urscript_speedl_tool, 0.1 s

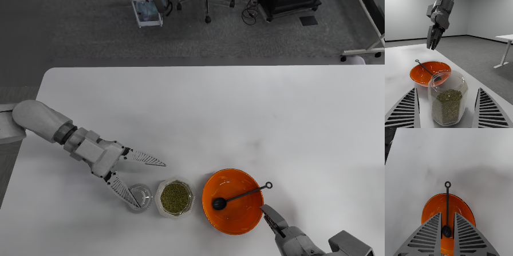R 201 541 -50, -9 89 44, 42 43 -80, 23. L -119 545 27, 80 38 -46, -50 -1 -87, 118. Camera 705, 0 94 34, 100 0 0

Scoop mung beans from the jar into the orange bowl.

speedl(in_tool([-0.008, 0.001, 0.072, 0.00, 0.00, 0.00]), a=5) # right
rq_move(206) # right
speedl(in_tool([-0.004, 0.015, 0.026, 0.18, 0.00, -0.05]), a=5) # left
rq_move(0) # left
